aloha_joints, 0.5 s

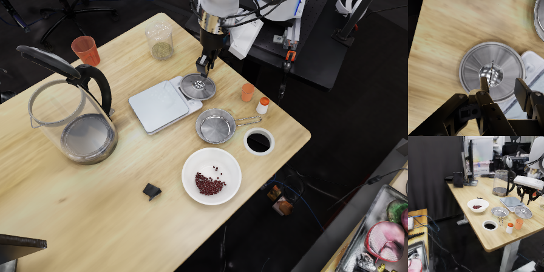R joints 28 6 -35 -158 -6 167 85, 406 -65 110, 6 -9 -99, 100 8 5, 37. Camera 866 188 715, -39 -22 -89, -50 87 0
[0.489, 0.101, -0.611, -2.752, -0.109, 2.920, 1.477, 0.42]

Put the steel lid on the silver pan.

[0.487, 0.092, -0.670, -2.784, -0.178, 2.983, 1.552, 0.41]
